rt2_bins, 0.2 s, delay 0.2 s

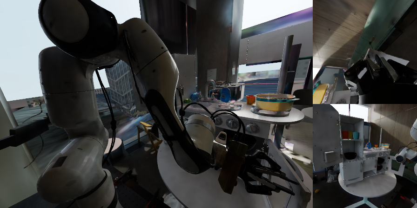R 319 -500 341, 15 -95 -27, -40 19 -90, 28. Camera -75 -370 681, 75 61 -24, 60 -79 -11

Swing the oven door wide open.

0 136 122 127 125 137 133 175
